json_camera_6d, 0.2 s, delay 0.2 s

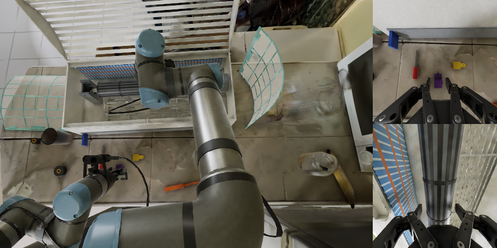R -164 -145 825, -22 22 95, 5 98 -21, 87. L -269 178 802, 3 -5 100, 100 -6 -4, 45. Camera 852, -5 -21 -98
{"right": {"position": [-0.164, -0.145, 0.825], "rotation": [0.975, 0.003, 0.223, 0.045, 0.976, -0.212], "gripper": 0.087}, "left": {"position": [-0.269, 0.178, 0.802], "rotation": [-0.061, -0.997, -0.051, 0.998, -0.059, -0.037], "gripper": 0.045}}

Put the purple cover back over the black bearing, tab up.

{"right": {"position": [-0.164, -0.145, 0.825], "rotation": [0.975, 0.004, 0.222, 0.045, 0.976, -0.212], "gripper": 0.088}, "left": {"position": [-0.269, 0.179, 0.803], "rotation": [-0.059, -0.997, -0.043, 0.998, -0.058, -0.030], "gripper": 0.005}}
